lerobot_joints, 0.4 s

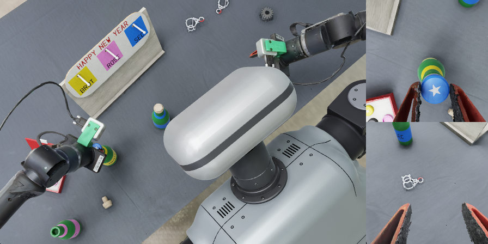R joints 14 80 -24 -36 -30 14, 245 -273 196, 42 57 -71, 81 -59 1, 47. L joints -34 123 -44 13 68 -11, 349 204 172, 13 -32 -94, -93 -37 0, 27. Camera 90 121 1064, 18 -15 -97, -64 -76 0
{"right_j1.pos": 13.7, "right_j2.pos": 80.2, "right_j3.pos": -23.5, "right_j4.pos": -36.1, "right_j5.pos": -30.4, "right_j6.pos": 14.2, "right_grip.pos": 56, "left_j1.pos": -34.4, "left_j2.pos": 122.6, "left_j3.pos": -44.2, "left_j4.pos": 12.8, "left_j5.pos": 68.5, "left_j6.pos": -11.2, "left_grip.pos": 32}

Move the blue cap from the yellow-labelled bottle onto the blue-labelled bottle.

{"right_j1.pos": 13.7, "right_j2.pos": 80.2, "right_j3.pos": -23.5, "right_j4.pos": -36.1, "right_j5.pos": -30.4, "right_j6.pos": 14.2, "right_grip.pos": 57, "left_j1.pos": -37.5, "left_j2.pos": 122.5, "left_j3.pos": -43.8, "left_j4.pos": 9.9, "left_j5.pos": 69.1, "left_j6.pos": -11.6, "left_grip.pos": 0}
